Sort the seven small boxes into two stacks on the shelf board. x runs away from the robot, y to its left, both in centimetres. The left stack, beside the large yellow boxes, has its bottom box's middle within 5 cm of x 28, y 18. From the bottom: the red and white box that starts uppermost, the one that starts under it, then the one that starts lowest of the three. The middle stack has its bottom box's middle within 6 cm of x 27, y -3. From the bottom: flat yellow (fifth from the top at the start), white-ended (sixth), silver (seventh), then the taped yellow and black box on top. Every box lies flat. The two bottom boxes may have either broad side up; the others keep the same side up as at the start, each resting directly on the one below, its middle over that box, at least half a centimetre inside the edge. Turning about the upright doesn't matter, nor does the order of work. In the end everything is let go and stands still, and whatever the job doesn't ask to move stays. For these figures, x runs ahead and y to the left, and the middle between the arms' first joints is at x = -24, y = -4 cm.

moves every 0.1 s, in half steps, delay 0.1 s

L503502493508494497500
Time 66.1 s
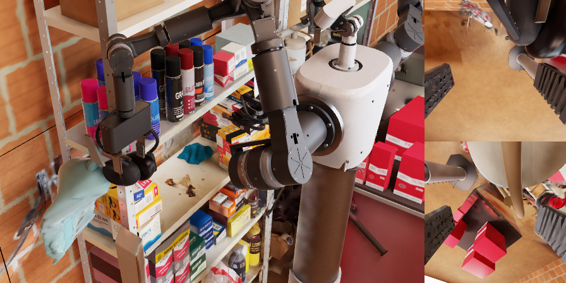C535 R598724747502600499492501600080e681650759 L448719541498600499557502582080e525616562

L504502482517490496500
L507506465533480491500e458456397
L512508455546472489500e443448359
L514514448558464485500
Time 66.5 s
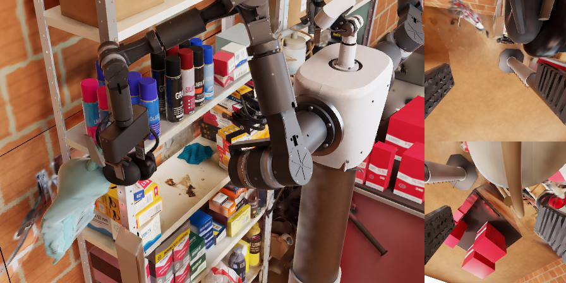C535 R598724747502600499492501600080e681650759 L450720535503598520546481587080e518611546

L515518442563460482500
L516520444564460483500
L516524450566460482500
L516530457568462481500
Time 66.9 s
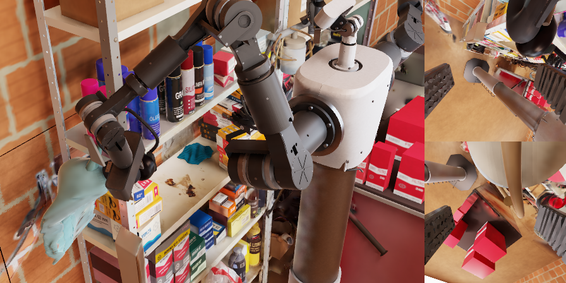C535 R598724747502600499492501600080e681650759 L454724524502578563517438576080e505609508

L515534460566462482500
L517540468566464480500
L515544477567466477500
L516552491567466474500
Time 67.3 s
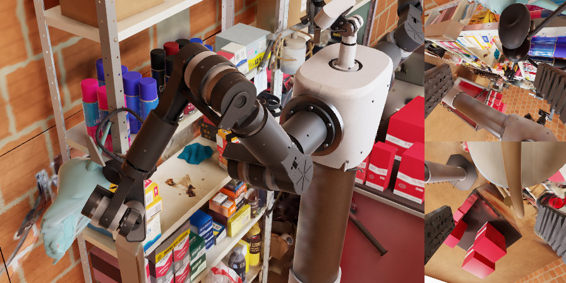C535 R598724747502600499492501600080e681650759 L457732518490540591490408539080e495626467

L516556501567468474500
L517560513566470472500
L517566524567472470500
L520568538565474463500
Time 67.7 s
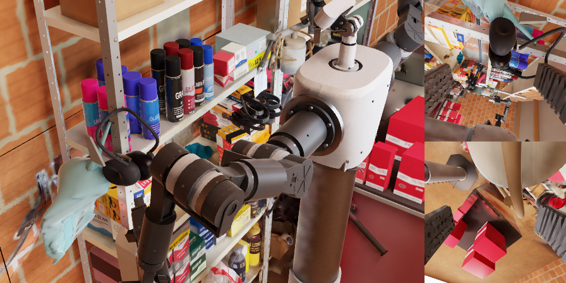C535 R598724747502600499492501600080e681650759 L460743520472496596468406487080e487662440

L520570549563474460500
L524570564561476459500
L526570577561478454500
L527568593557482449500
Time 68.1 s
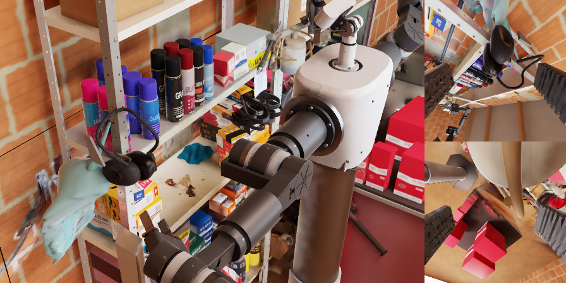C535 R598724747502600499492501600080e681650759 L463757532449468580451434443080e485708431

L530568604556486448500
L531560613552490446500e562714552
L534558623550492442500e576700569
L536554619544494441500
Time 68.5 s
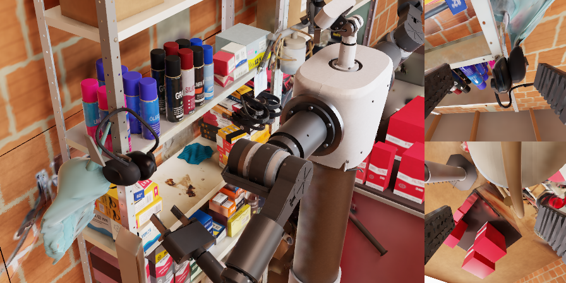C535 R598724747502600499492501600080e681650759 L468770554429466561441483421080e493750440

L539548627541500444500
L539538630536502447500
L541532633533504447500
L545526632530508446500e572592601
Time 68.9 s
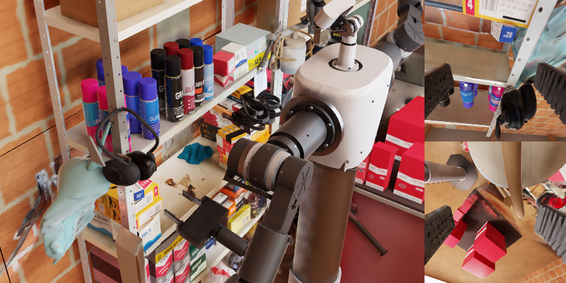C535 R598724747502600499492501600080e681650759 L475780579418484555443528423080e506778459

L547522631527510449500e573578598
L550520629524510448500
L550514629523512449500
L554508631522514448500
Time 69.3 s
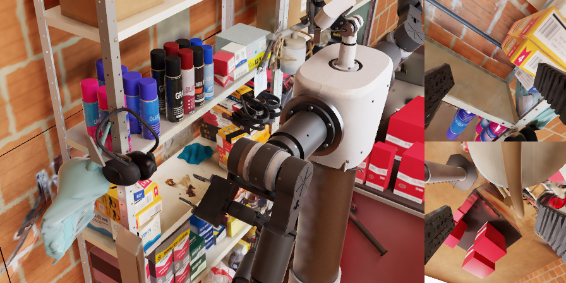C535 R598724747502600499492501600080e681650759 L485787606420506560455561435080e519792480

L559500630520516449500e560538605
L565492628518518450500e562530603
L567490624516518450500
L572484621513520449500
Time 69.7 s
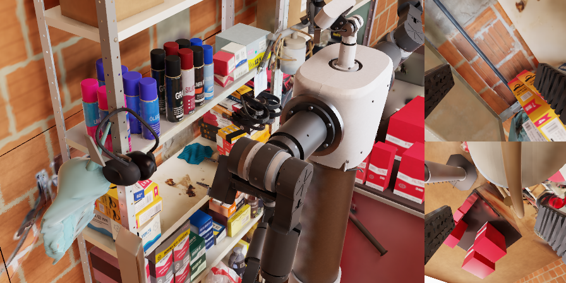C535 R598724747502600499492501600080e681650759 L497789632435528571477582447080e529799501

L577474617512522452500
L583468613511524453500
L586464610509526454500
L576460593506524464500
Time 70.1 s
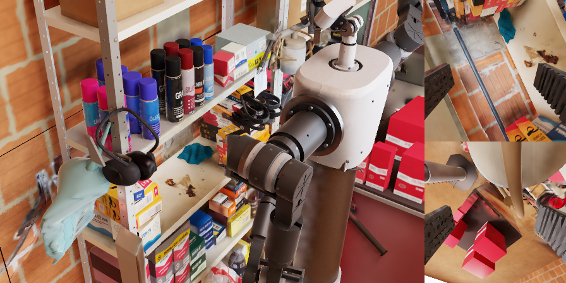C535 R598724747502600499492501600080e681650759 L514786655462543582501589454080e533800521

L568464574502522472500
L547482552503516480500
L531498537503510488500
L516520518499506496500e472498505
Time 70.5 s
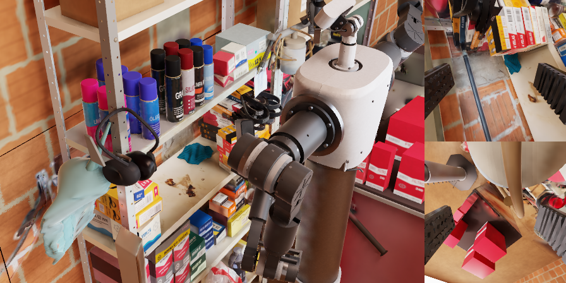C535 R598724747502600499492501600080e681650759 L524784666480547586510588454080e532798532

L505532507e467500489
L501518502
L503504500
L504496502
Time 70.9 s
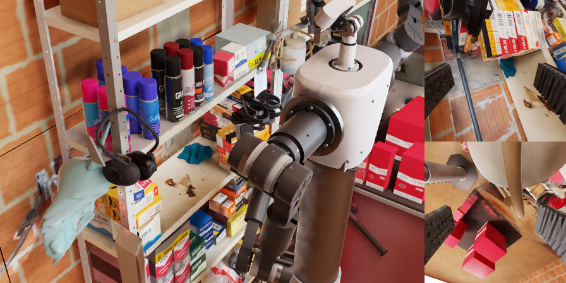C535 R598724747502600499492501600080e681650759 L524788667481548586510588453080e530798531

L504496502
L505496504
L502494503
L501496502
hold
L511522512511494502482
L519542523522490504482
L535582529529486509460
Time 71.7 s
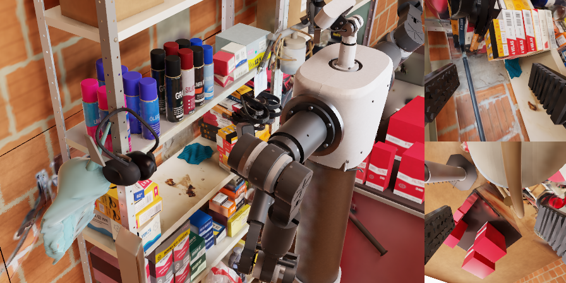C535 R598724747502600499492501600080e681650759 L526790671477538589510592463064e535799529

L541604537537482513465
L548618540530486511461e532496507
L551620547528490512476e460496553
L542610556525498514481e434490584
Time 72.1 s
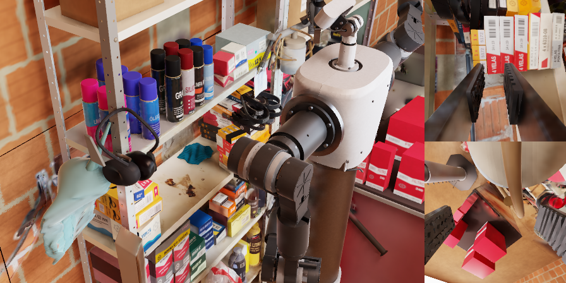C535 R598724747502600499492501600080e681650759 L533809677463516591508599486012e544798528

L539610561520504515488e444482604
L527596559514508512500e467474605
L518582553507508510500
L515566546503506505500
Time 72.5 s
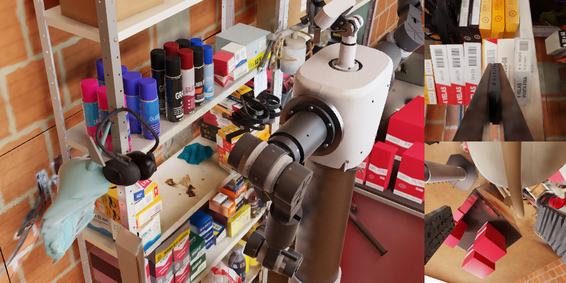C535 R598724747502600499492501600080e681650759 L540831688466503594502600498000e538794546

L515556541502506506500
L499528530
L485500523
L476496517
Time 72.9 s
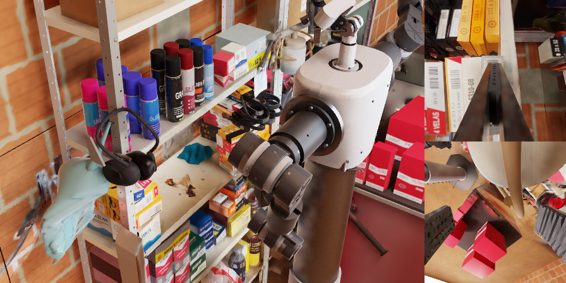C535 R598724747502600499492501600080e681650759 L540837695468501595500600499000e540789559

L474498516
L476498515
L477498516
L476498515e482490520
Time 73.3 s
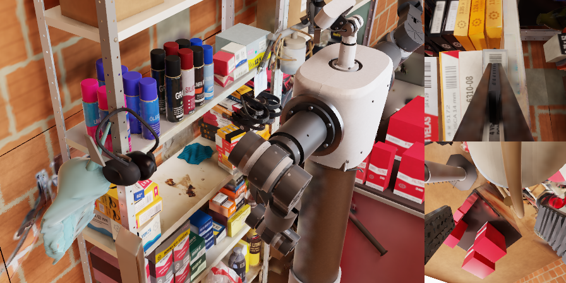C535 R598724747502600499492501600080e681650759 L536837698469500595500600500000e538787562

L480496514
L501486487497502500514
L519478462493500497513
L514450441487500492524
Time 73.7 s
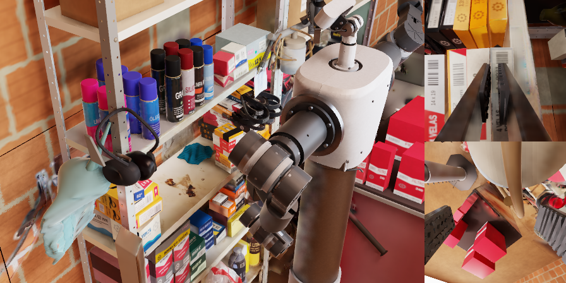C535 R598724747502600499492501600080e681650759 L536834696469502595499600497014e534790556

L506436429481502491518
L482414437480502490520
L465396451479504491514
L457394454479504488518e501514440
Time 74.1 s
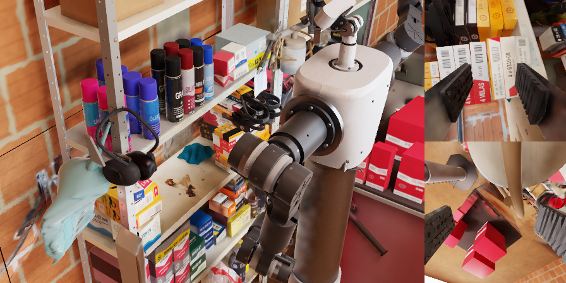C535 R598724747502600499492501600080e681650759 L533817685472520594502598479046e530797536

L460386457480506490514e460504475
L466380463480510490517
L466382466480508492513
L471408477486506498511
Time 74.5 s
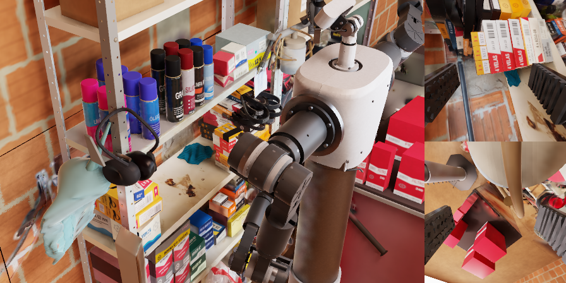C535 R598724747502600499492501600080e681650759 L525792676479540589509592461075e523797533

L480424485493504497507
L487462492
L496486501e484496509
Le490498503
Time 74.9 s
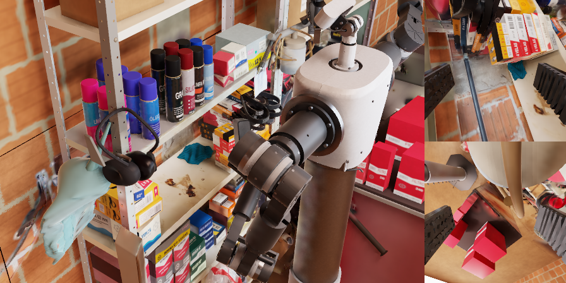C535 R598724747502600499492501600080e681650759 L523785674481542589510591459080e516796536

hold
hold
hold
L489496525506496501500
L474494550510492503500
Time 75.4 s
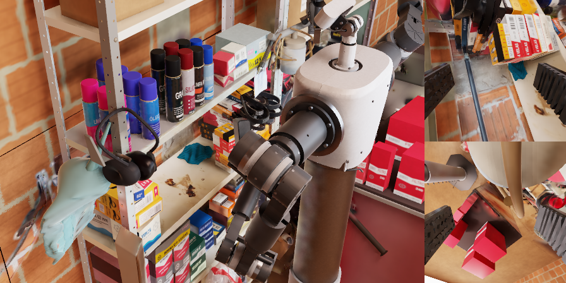C535 R598724747502600499492501600080e681650759 L522786676480541589509591460080e516795539

L463494578510488503500
L453492600511486502500
L449494610507484503500e483460596
L448494613501484502500e474446607
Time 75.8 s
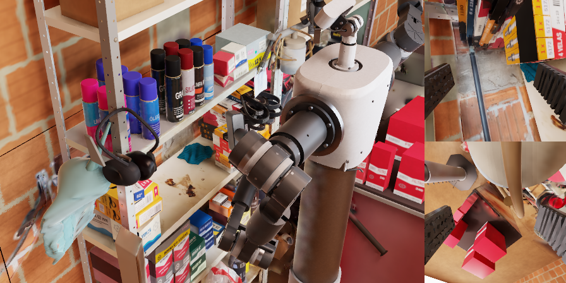C535 R598724747502600499492501600080e681650759 L512785695469535589513594468080e517790552

L446490617501484504500
L448488616502484503500
L464498587494490499500e479430591
L476508559487492495500e461428577
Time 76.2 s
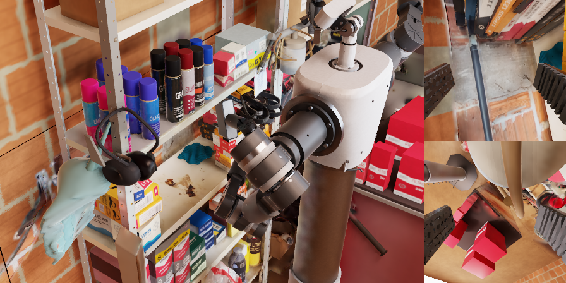C535 R598724747502600499492501600080e681650759 L502786717460537584517593467080e514778572

L483524532473496490500
L495542511460500482500
L507518490477500489500e447448528
L508484480
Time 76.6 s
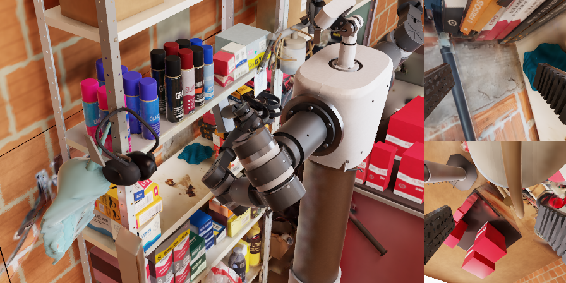C535 R598724747502600499492501600080e681650759 L501792720463556574526583450079e506766582

L514498468
L519502464
L518504470e472502485
L516502474e467494489
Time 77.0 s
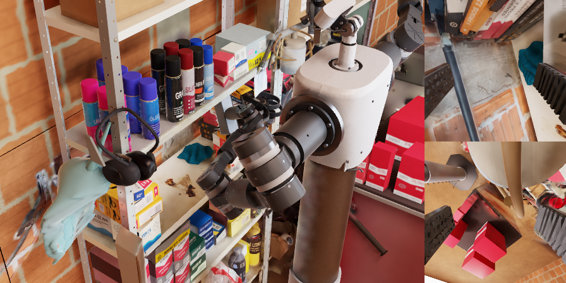C535 R598724747502600499492501600080e681650759 L505791713464556574526583450079e501767579

L502476486517502510500
L499456498533502518500
L506466484532504517500
L518476470528508515500
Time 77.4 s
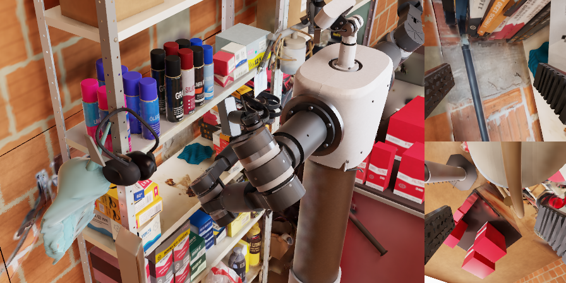C535 R598724747502600499492501600080e681650759 L506784711460537584517593466079e496770572

L535494438521518509494e456532428
L550508415515528507494e445536406
L553510403515530507492
L552516397515530504494
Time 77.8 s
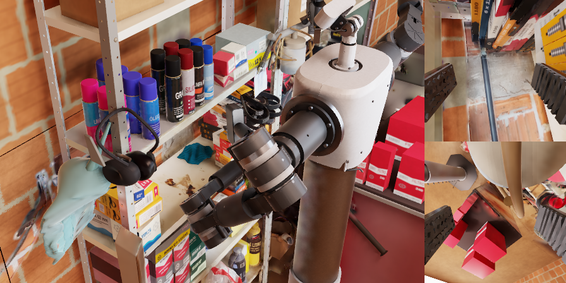C535 R598724747502600499492501600080e681650759 L517781696474521594505598480072e489777556

L539532413514524502490
L528542433514516502491
L511566457515508504486
L501584477515502504488
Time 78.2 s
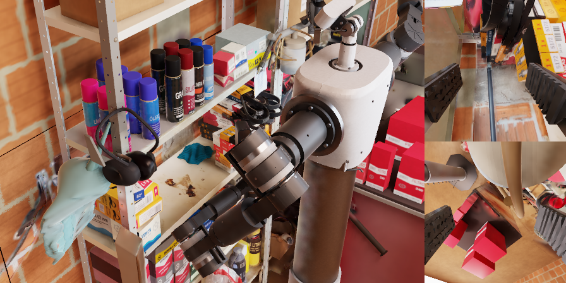C535 R598724747502600499492501600080e681650759 L525788682489507599502600493056e487784539

L495580486511498505488e536526472
L497564490508498501491e527518486
L501534494
L500512500
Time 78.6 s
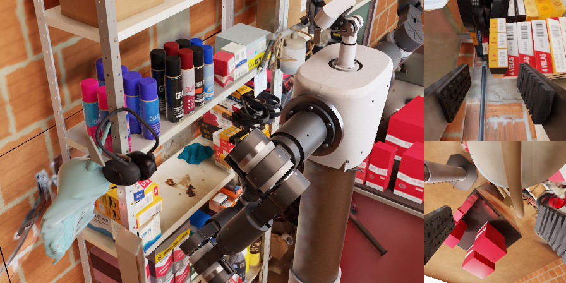C535 R598724747502600499492501600080e681650759 L524802679487501599500600499046e491788533

hold
hold
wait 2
L500500520500500500494
L499500543500500500494
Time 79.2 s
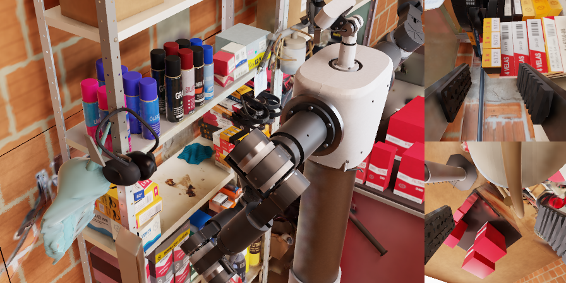C535 R598724747502600499492501600080e681650759 L525802681487501599500600499042e492788535

L499496550500500500493
L499494547500500500494
L500494527502500499470
L501496509503500500472
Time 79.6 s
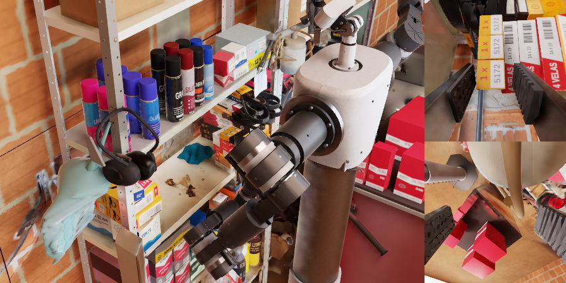C535 R598724747502600499492501600080e681650759 L525801689488501599501600500023e493787542

L500500500500500500486
L500500500500500500486
L500500500500500500486
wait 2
L496480491
L492462481
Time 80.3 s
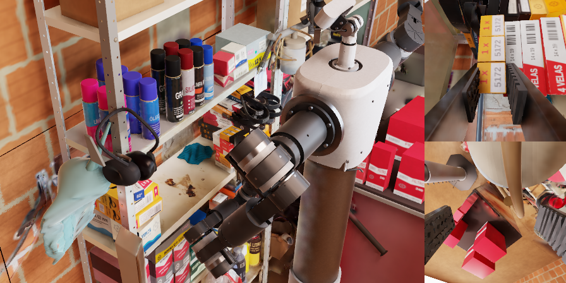C535 R598724747502600499492501600080e681650759 L525799688488501599500600499023e493787540

L472468468495494486490
L458480459490488473490
L442500450486480456490
L430512444482476444490
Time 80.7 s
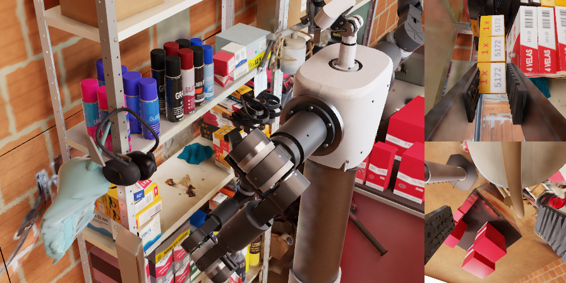C535 R598724747502600499492501600080e681650759 L516795681480510597519598494023e493789533

L428518441484472440490
L428518444487468440490e527518459
L430520450488466442490e532518472
L430524454488464442490
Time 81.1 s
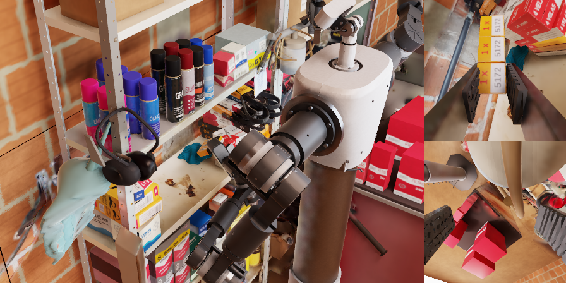C535 R598724747502600499492501600080e681650759 L499800669467534588561579493023e497792525

L429526460492462444490
L431524466495458445490
L432528470494456447490
L431528476496456449490
